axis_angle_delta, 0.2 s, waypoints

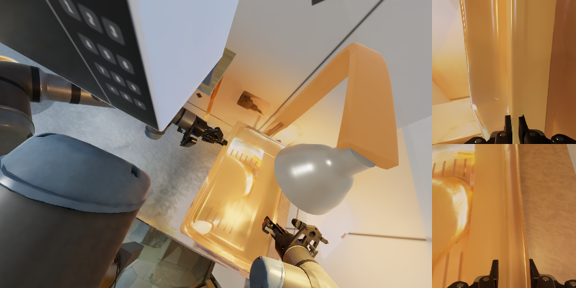R 373 -789 191, 59 9 -80, -1 -99 -11, 33. L 578 -492 212, 19 -92 -33, 10 36 -93, 11. Camera 176 -459 772, 56 -1 -83, 39 -88 27

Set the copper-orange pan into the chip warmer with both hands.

right position: 0.2 0.2 -1.9; rotation: -0.38 0.78 0.50 0.6; gripper: 0.0
left position: 0.1 0.0 -1.8; rotation: -0.04 0.75 -0.66 0.6; gripper: 0.0
